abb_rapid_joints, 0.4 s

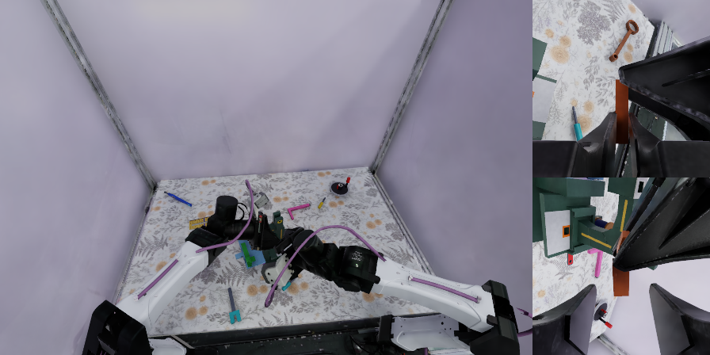R joints 59 71 65 -32 17 -73, 249 -36 245, 62 50 -60, 51 32 80, 52. L joints -31 82 63 -10 50 -18, 250 -2 243, 10 -95 -31, -75 -28 61, 12. Camera -95 53 879, 70 -5 -72, -9 -100 -2
T_ROB_R: MoveAbsJ [59.4,71.4,64.7,-32.4,16.7,-72.5], vmax, fine, tool0;
T_ROB_R: g_MoveTo 51.8;
T_ROB_L: MoveAbsJ [-31.4,81.7,63.4,-9.8,49.8,-18.0], vmax, fine, tool0;
T_ROB_L: g_MoveTo 11.6;

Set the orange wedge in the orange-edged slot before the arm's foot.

T_ROB_R: MoveAbsJ [61.3,67.3,67.2,-39.5,17.8,-69.5], vmax, fine, tool0;
T_ROB_R: g_MoveTo 52.3;
T_ROB_L: g_MoveTo 0.0;
